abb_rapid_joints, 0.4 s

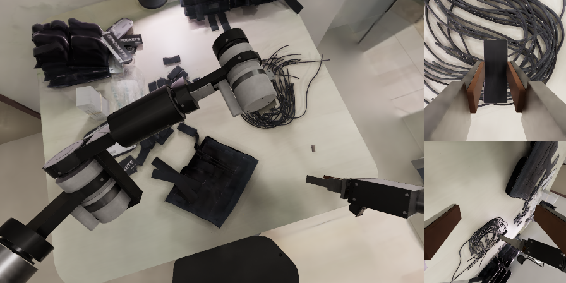R joints 129 -74 -102 -118 65 104 -128, 376 -170 110, 27 69 -67, -11 72 69, 73. L joints -148 -111 153 -57 -40 82 -6, 608 -41 58, 18 -28 -94, -86 -51 -2, 22. Camera 313 42 640, 27 7 -96, 4 -100 -6
T_ROB_R: MoveAbsJ [128.9,-74.3,-102.2,-117.9,64.6,104.3,-128.3], vmax, fine, tool0;
T_ROB_R: g_MoveTo 73.2;
T_ROB_L: MoveAbsJ [-147.9,-111.1,152.7,-57.2,-39.8,82.3,-6.3], vmax, fine, tool0;
T_ROB_L: g_MoveTo 21.7;

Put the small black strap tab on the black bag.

T_ROB_R: g_MoveTo 74.0;
T_ROB_L: MoveAbsJ [-144.1,-103.2,151.9,-74.2,-48.1,89.4,14.2], vmax, fine, tool0;
T_ROB_L: g_MoveTo 17.9;
